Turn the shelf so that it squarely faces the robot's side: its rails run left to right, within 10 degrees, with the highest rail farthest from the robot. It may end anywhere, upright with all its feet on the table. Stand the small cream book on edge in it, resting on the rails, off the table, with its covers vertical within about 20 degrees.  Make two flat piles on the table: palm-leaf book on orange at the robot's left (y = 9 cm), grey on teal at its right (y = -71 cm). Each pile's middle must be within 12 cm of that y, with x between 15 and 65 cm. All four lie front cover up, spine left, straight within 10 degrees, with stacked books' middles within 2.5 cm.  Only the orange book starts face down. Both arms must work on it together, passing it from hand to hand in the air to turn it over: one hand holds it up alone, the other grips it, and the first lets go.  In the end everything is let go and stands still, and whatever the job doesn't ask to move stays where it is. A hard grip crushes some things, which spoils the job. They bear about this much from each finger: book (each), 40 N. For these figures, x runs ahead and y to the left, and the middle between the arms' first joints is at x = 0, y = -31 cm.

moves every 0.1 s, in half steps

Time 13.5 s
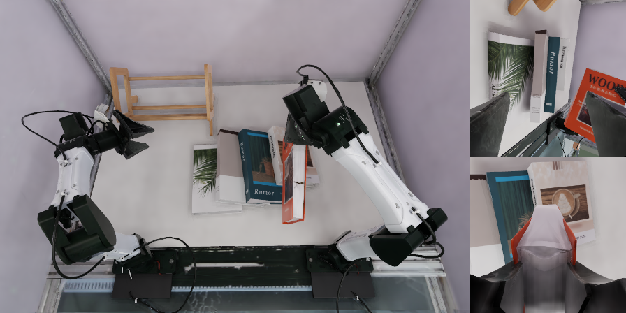C561 R536668360500573568598512487028 L426685371567539563542410512080

R410476628521544625490 L601416471518520452500
R408470653528544628490 L598414470518520452500
R406466664536540630490 L594412471518520452500
R402474662545530631490 L593414469521520452500
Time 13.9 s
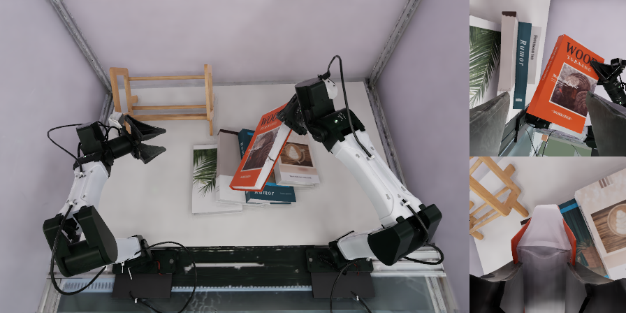C561 R529671378485562577574559467028 L438684367575525561519403516080

R401474661553522633490 L590412466521520452500
R408464643561512623490 L581410467523520458500
R417444631568504616490 L573408468525518462500
R430426604567500600490 L558410471527516472500
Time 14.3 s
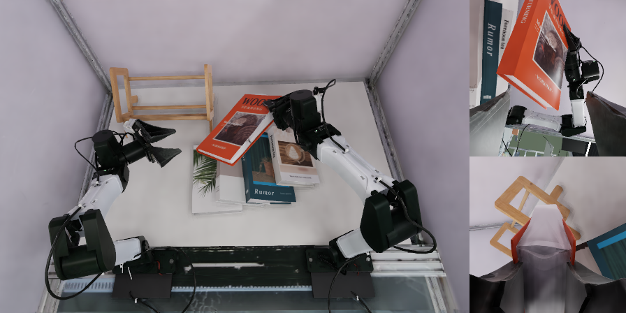C561 R520681395474540588537588471028 L448682365581510558498402519080

R442418582562496586490 L547418473526514478500
R459412554551494565490 L533428481527510487500
R471408529540492545490 L523440484527508494500
R482408512534490533490 L519450485523506499500
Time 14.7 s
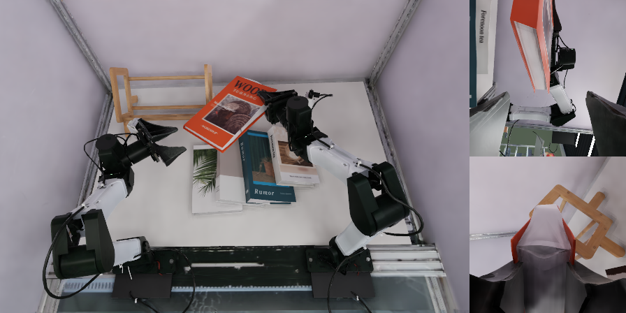C561 R515679404470519594514598484028 L451677364582501557490402516080

R484426506526490524490 L517458486523508502500
R485446503519488518490 L516464484521508503500
R487456502514488514490 L516464484521508503500
R488464501513490513490 L514468486518506502500
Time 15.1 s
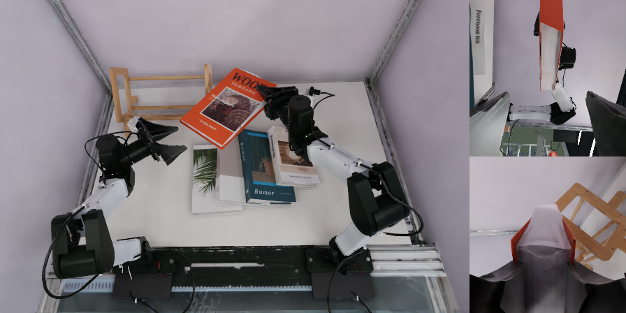C561 R515673404468511594508599491028 L452676363583499556490401513080

R491472501508492509490 L509472489514504503500
R491482501506496506490 L504476492511502502500
R494492502 L501484497507502503500
R498496504 L500492500
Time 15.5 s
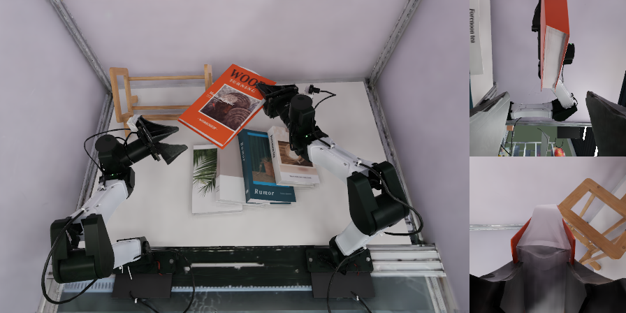C561 R514671404465507593505600494028 L453673362584497555491401509080

L499496503
R501496502
R501494502
R501494502 L500504500
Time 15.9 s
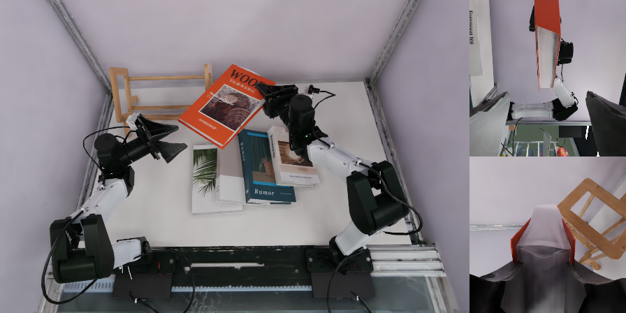C561 R513671404465507593505600494028 L453672362584496554491401507080

R501494502 L500506500
R501494502 L500504500
R501496502
hold
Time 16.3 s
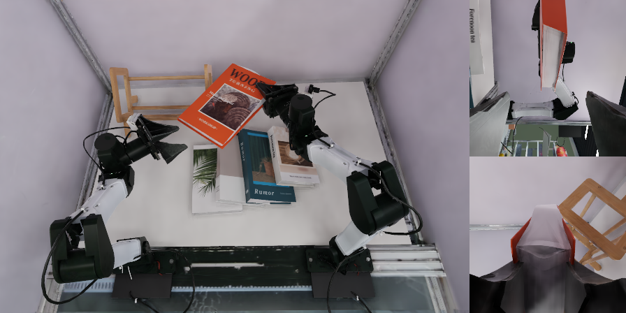C561 R513671404465507593505600495028 L453672362584497554492401508080

hold
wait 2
L514500532500506500500
L530500562498514501500
L547502577499516503500
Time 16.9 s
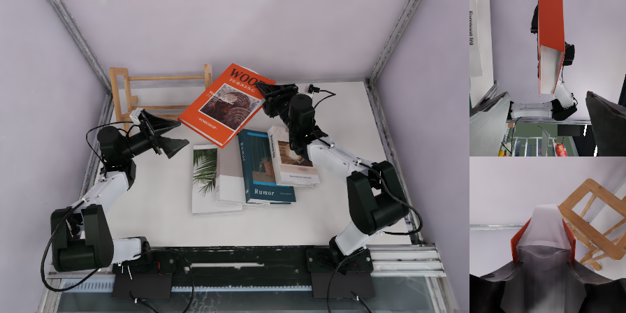C561 R513671404465507593505600494028 L455672368586498551492401509080

L556504569499514503500
L560502546501508502500
L560500539
L541504528
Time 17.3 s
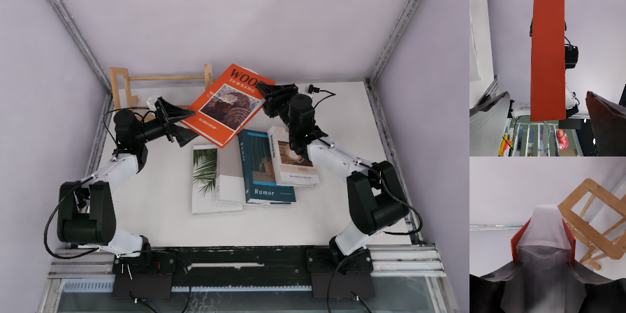C561 R513671404465507593505600494028 L465671374590498543494401509080

L520508523498492501500
L502508518500490500460
L498506516500492500460
L497506514500492500460
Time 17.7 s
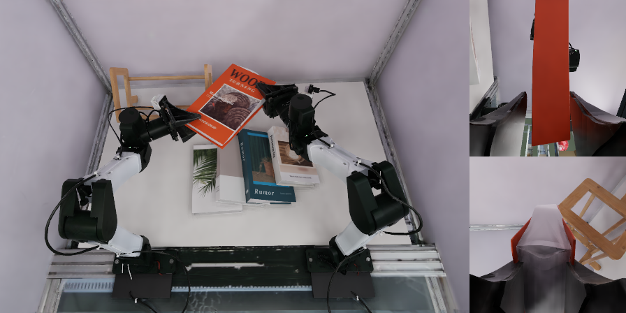C561 R513671404465507593505600494028 L467672375590499544494401510040

L498506511500494500470
L499504510500494500475
L498504508500496500484
L498504508500496500486
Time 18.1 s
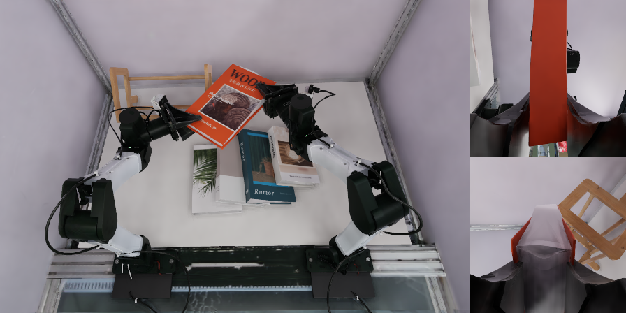C561 R513671404465508593506600494028 L467672376590499544494401509027

L498502508500496500486
R499496498 L499502506500496500486
R500496500 L499502506
R499496498 L499502506
R499496498 L499502506
R499496498 L498502504
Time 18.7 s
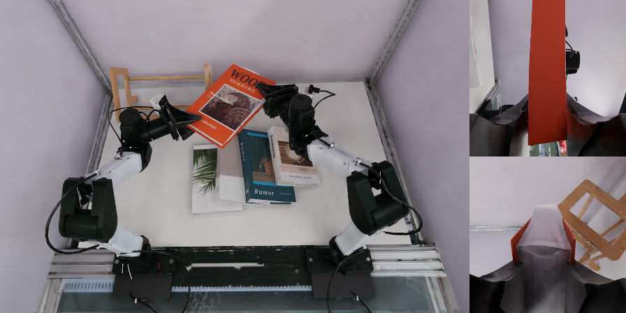C561 R514671404465508593506600494028 L467672376590499545494401508026

R499496498 L498502504
R499496498 L498502504
R499496498
R499496498
R499496498
R499496498
R499496498
R499496498
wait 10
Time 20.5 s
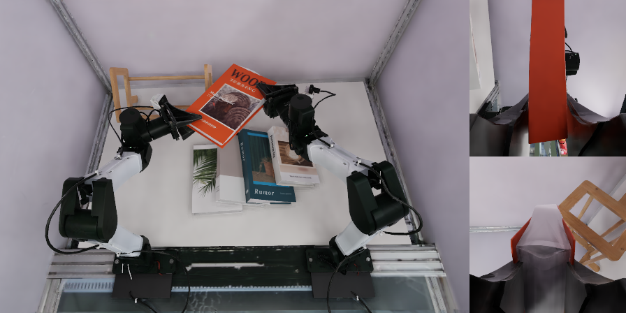C561 R514671405466508594506600493028 L467672376589498545494401508026

R499498498502498499540
R499496498502498499540
R499496498502498499540
R502508499497500499517 L506492484504510499490
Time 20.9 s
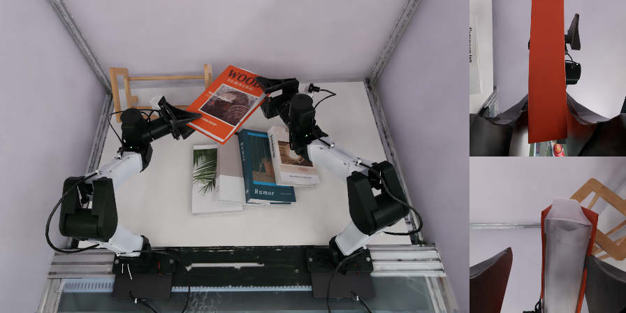C561 R513669404464505593504600496072 L467674379587501550494401513026

R522514461491502497513 L505488479509512499490
R544518422486502497506 L505486479509512499490
R573540401467504493500 L468506449505494504490
R591566403448504491500 L433528422500474507490
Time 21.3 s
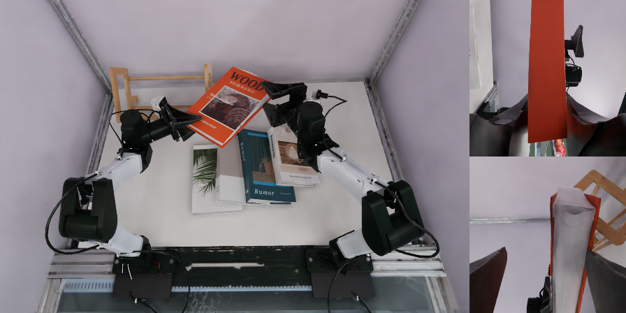C561 R518667393462508592505600493081 L466674374588500547494401512027

R610598431423506489500 L398548402492454510490
R627622449407512487500 L377558409489442512490
R627660449386508485500 L378558415488440515490
R615678442373504486500 L386562413488444515490
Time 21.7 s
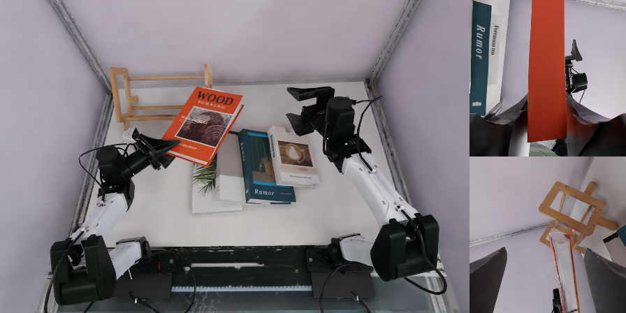C561 R538671387470535589505593464081 L448681358571506571494401514027

R606684432370500489500 L388568409486446514490
R601690425370498489500 L390578405480448513490
R590696418375494490500 L398588416475456509490
R584686413382494493500 L411598425470468506490
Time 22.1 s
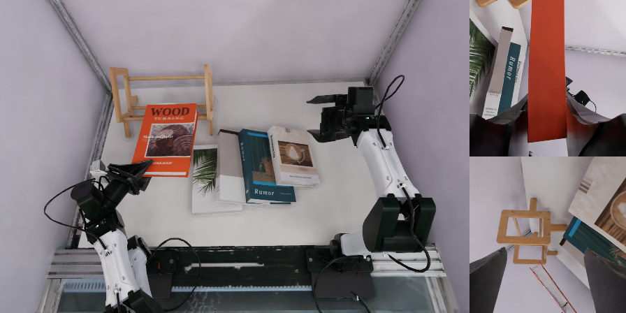C561 R555689385476574563506566425081 L427688346540512591499401514027

R573674415391494496500 L431608455467488498490
R565660421401494496500 L444614477466500492490
R555654427410494498500 L463604498474512493490
R548650432416494496500 L469588511484516498490
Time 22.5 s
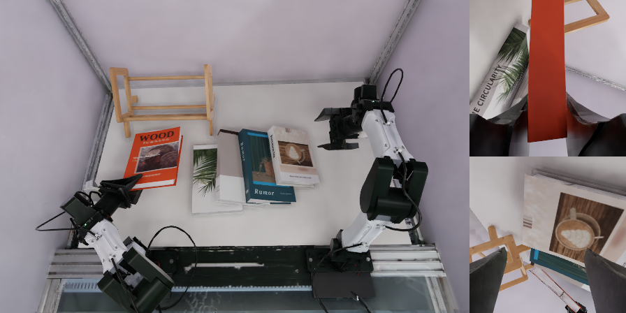C561 R566709381476592531506533406081 L415708344534532588489408538027

R540636437427496496500 L476558511500514507490
R533624442436496495500 L479536512512512514490
R527598443446498495500 L484520508513506515490
R523578448455498497500 L492518506508504509490
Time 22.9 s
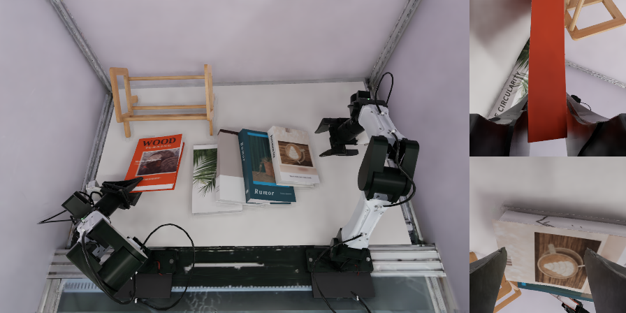C561 R569723380477596513507515401081 L412715346537534586494408539026

R519556449462498497500 L498510501507504503490
R513542448467498498500 L501506497
R509534446467498498500 L504502495
R507532445468498500500 L506500494
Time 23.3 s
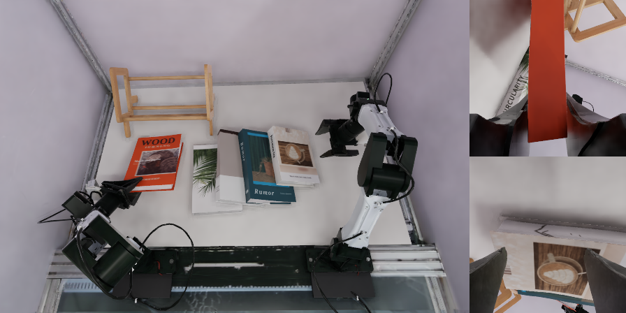C561 R570725381478597511507512401081 L411716346537534587496407537026

R507532445468498500500 L506500494
R507534445468498500500 L506500494
R506530448471498500500 L507498496
R504520456477498498500 L508498494
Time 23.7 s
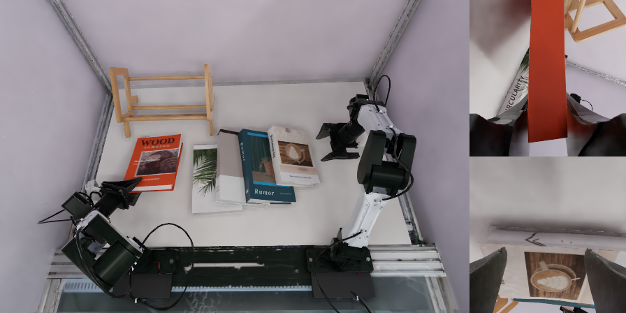C561 R572729378478598503507505400081 L411717346537533587496407537026

R499506467484498501500 L509498496
R496500476491500501500 L508498497
R497500485494500502500 L506498498
R497500492 L504498499
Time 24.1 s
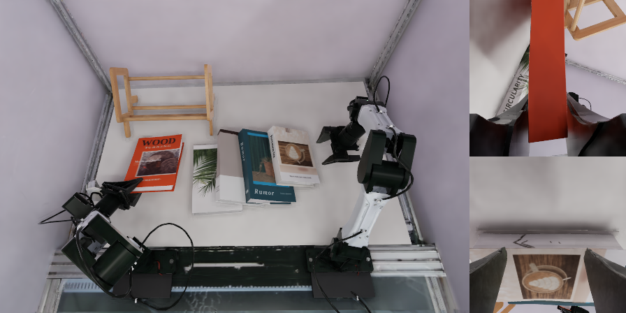C561 R572729375478598498508500400081 L412717346538532587496407537027

R497502495 L504498499
R499502498
hold
hold
hold
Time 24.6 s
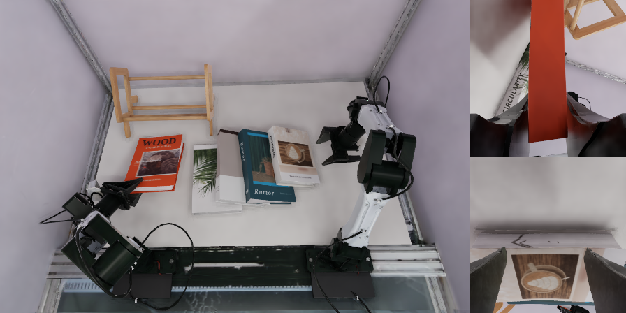C561 R572729374478598498508499400081 L412717346538532587495407536027

R496524498 L504522495492502510532
R493546500 L506546491487506521532
R484554501 L508568487482508531527
R477550508 L507588486476510540500
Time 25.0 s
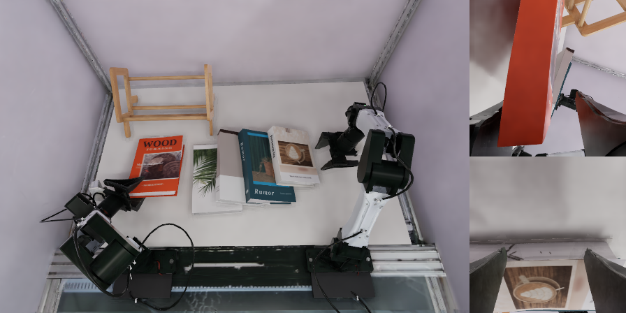C561 R571734371478597495508497400081 L414720345540536584501408539057

R463534513 L499588481477506537500
R452520515506502498500 L488580479482502534500
R437502513 L475562466486498526500
R428486512 L469546458491498523500
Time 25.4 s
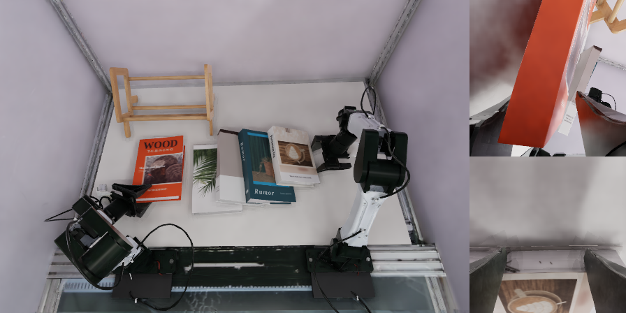C561 R565738371478598495510497401081 L415729341539545580510411545057

R425472510504506499500 L459532446493498519500
R419458509506506501500 L465522437494502516500
R415450506508506502500 L472494440496506512500
R413444503507506503500 L479470444499510510500
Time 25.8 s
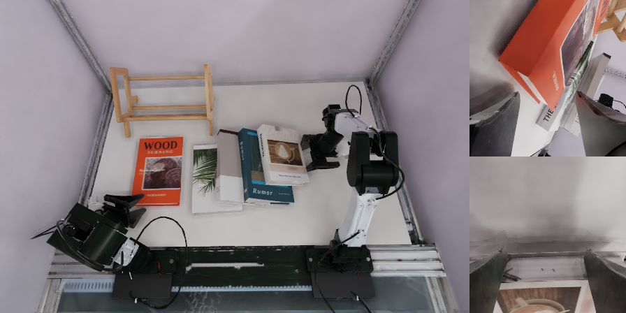C561 R554736372480598496510498401081 L408731333532549581512413548057

R413444500504508502500 L495434457501514509500
R414446497502508503500 L508410466501516504500
R413444500502508503500 L542396494499522503505
R412438506505508504500 L563394515498526501505
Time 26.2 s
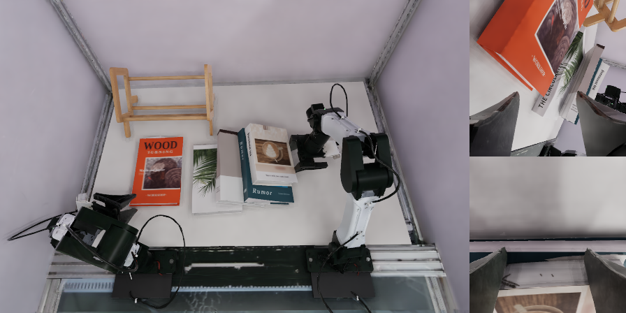C561 R543733369481598493510495401081 L407720331534549580522413544060

R411432511508508504500 L596404542496532498500
R410430512509508506500 L606410561493530493500
R433440511509508506500 L603420575491526494500
R457450512508508504500 L590428587491522501500
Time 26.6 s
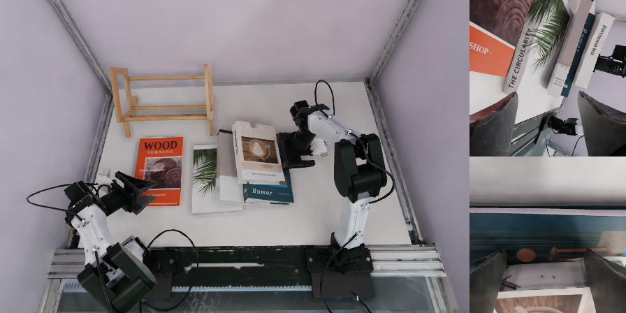C561 R532728369481598494510496401081 L428707337557547568531412535062

R477460513508508504500 L582440597493518507500
R485462513508506504500 L580448605497516514500
R484462516509504506500 L588458610501518516500
R484462516509504506500 L593464613508522519500
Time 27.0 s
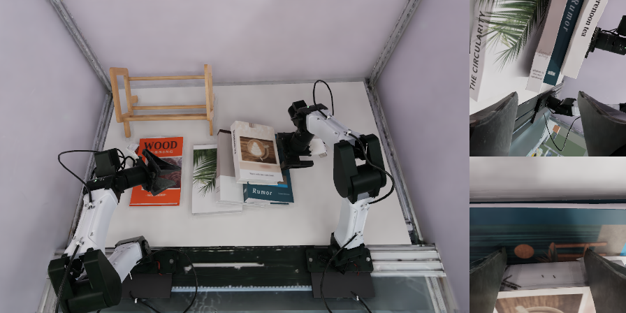C561 R531727369481598494509496400081 L447700346571550549539414532062

R486466514509504506500 L600466613512526518500
R489476509506502506500 L605464613518528519500
R492490503 L607468609519528518500
R493500500 L608476603521528517500
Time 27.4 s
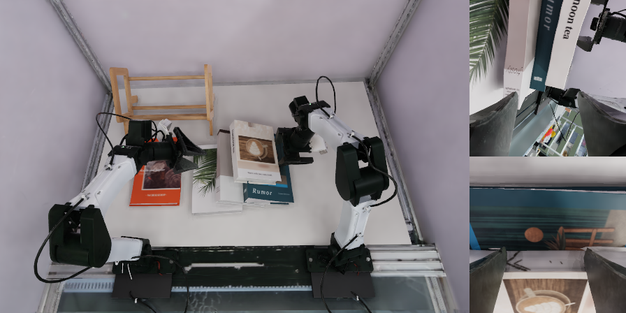C561 R531723371480598499507500400081 L466697358578553532549415521062

R494504499 L601496593520524515500
R496504498 L593512585519518514500
R497504499 L571530570519510514500
R497504499 L556536561519502511500
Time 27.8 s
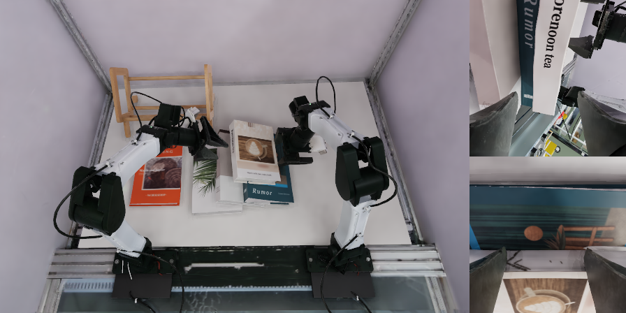C561 R530723371479598498507500400081 L481701366581555520553417514062

R500504500 L538528554521498510500
R500504500 L528518553522494507500
R500504500 L516502549522492507500
R500504500 L510492547521492505500
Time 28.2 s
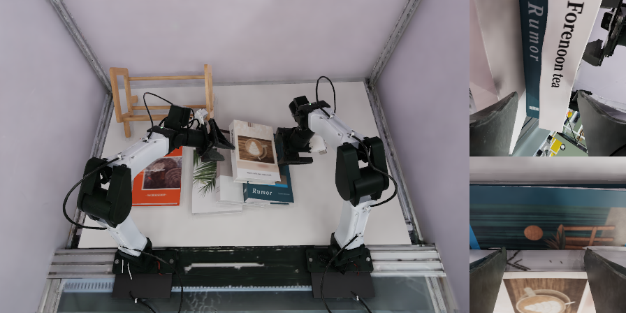C561 R530723371479598498507500400081 L485706367581556519555417511062

R500504500 L505488543519490507500
R500504500 L503488541518490505500
R500504500 L502490539516490506500
R500504500 L503490537516492506500
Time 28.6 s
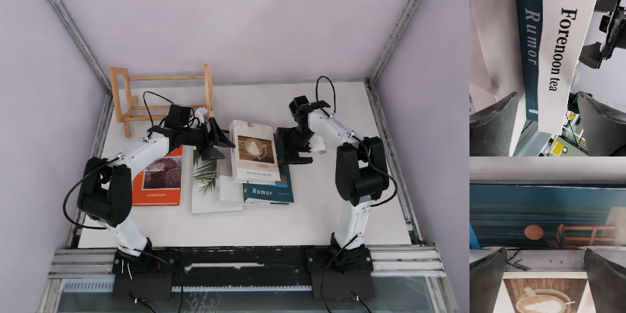C561 R530723371479598498507500400081 L486705369581555521555417510062

R500506500 L502492532513492506500
R500506500 L501496523511494505500
R502504499 L499500513505496504500
R502504499 L497502507
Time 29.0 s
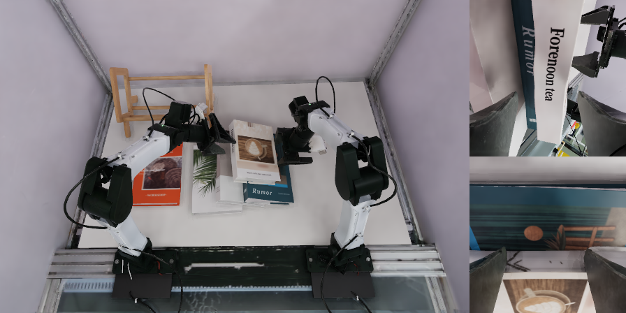C561 R530723371478598498507499400081 L486704373579556527556418507062

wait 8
L499500496
L499500496
L499500496
hold
hold
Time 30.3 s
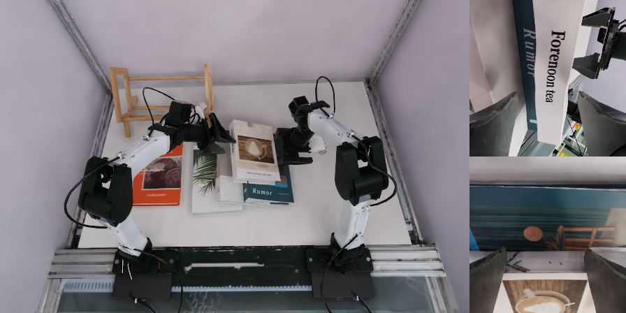C561 R530723371478598498507499400081 L486704373578556527557418507062

hold
L528510505500504500500
L555518514501506502500
L574534520
L579544524
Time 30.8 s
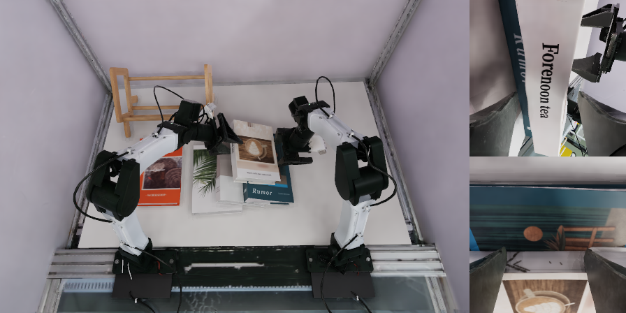C561 R530723371478598498507499400081 L494708373579557522557418505062

L549532523
L522512526506492501500
L507494524509490492460
L504492524509492484460
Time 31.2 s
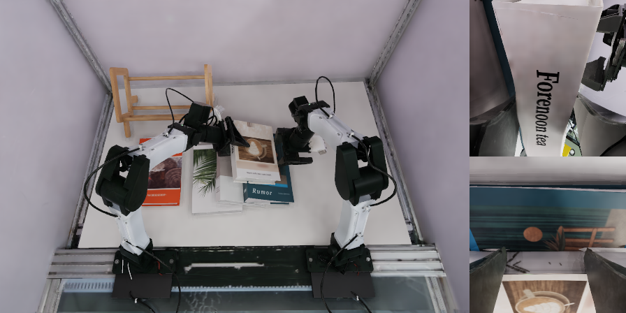C561 R530723371479598498507499400081 L499710374581555521555417505045

L502496521507492478461
L493512512504492481475
R518478498500498500500 L491516511503492486477
R541458497500494500500 L492514510503492491477
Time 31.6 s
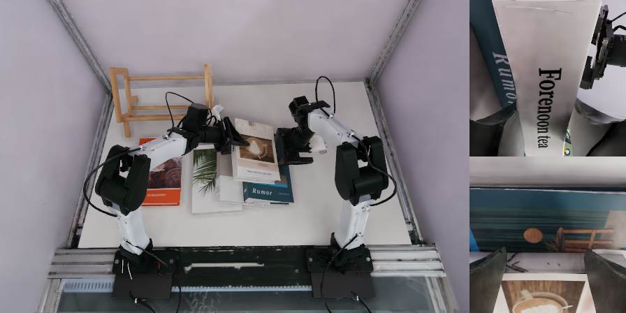C561 R531723370480598497508499400081 L500709375586547522547412504035

R550442493505474497500 L476474511503492498477
R555432492512456492500 L461438510504492499490
R544432483517424486500 L440402511511490505490
R530436473523398480500 L427370510519486511490
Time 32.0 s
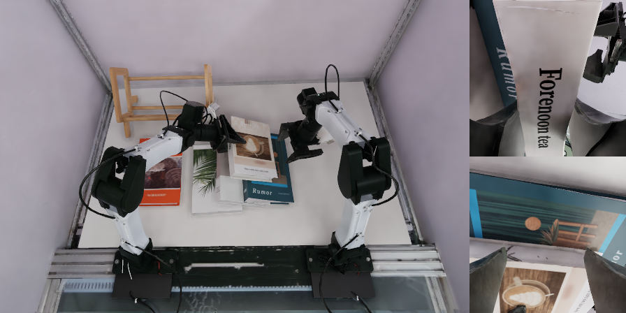C561 R536715371481598498529504404081 L495704376584548524548412506035

R527440468528378474500 L417348512535482520490
R525446466529368471500 L413346510548478528490
R515448466530362470500 L401358511558472540490
R512444471532360472500 L387376515562466550490
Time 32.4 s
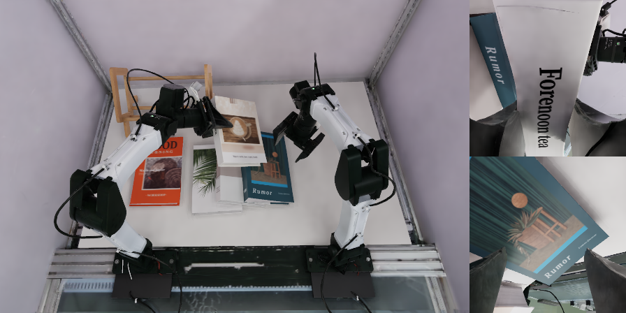C561 R536710367491600501579508440081 L485681377577549542557418492035

R499444477532360476500 L379394531565460558490
R485442481533360481500 L373406547564458560490
R463442488530358484500 L369424571560458564490
R447444492528358488500 L369436588554460563490
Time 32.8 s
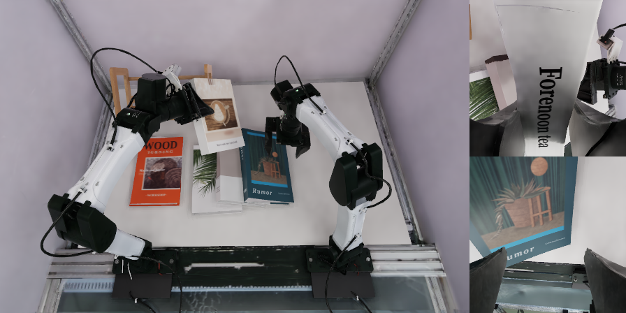C561 R530704363493599507600506505081 L470667383556550567577439481035

R426448497523358492500 L368452608548462561490
R410462498519360492500 L371466623540464560490
R399482500511364491500 L377488636532466558490
R392498497503366491500 L382498640528468556490
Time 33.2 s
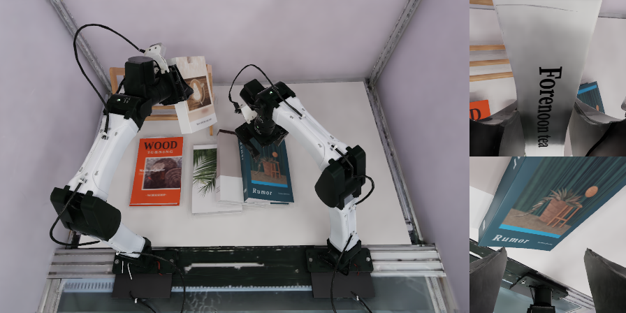C561 R513698363488599511573501568081 L454663400533548581592464484035

R401508496502376492500 L389504630523470552490
R412514494498386494500 L398500621522474548490
R431526491497402495500 L412502612521478542490
R442536493498414497500 L421506606517480537490
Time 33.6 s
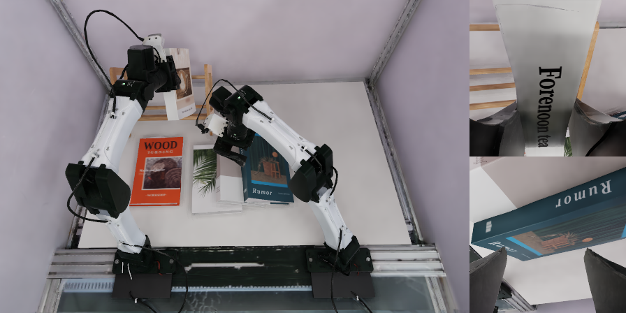C561 R498702363487599504526500596081 L442670416516551584598485491035

R462548494499434498500 L435522597510484529490
R473550496500450500500 L445534590504484524490
R479544502499466503500 L457540572499488517490
R480536506503476505500 L465544555494490513490
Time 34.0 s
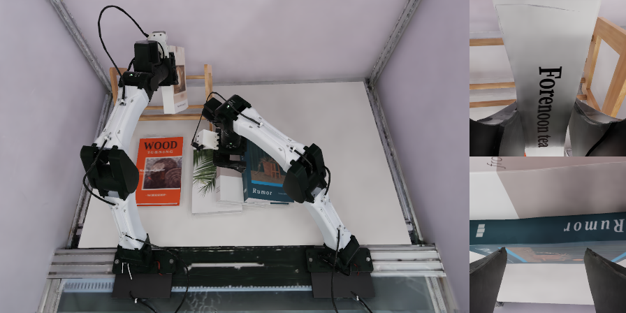C561 R495709361490599498502502600081 L438679429508555583600495494035

R481518508504484507500 L471534536494490509490
R485512503502490506500 L473522528497490507490
R487502502502494506500 L476504518502492506490
R488500501502496506500 L475490512505492504490
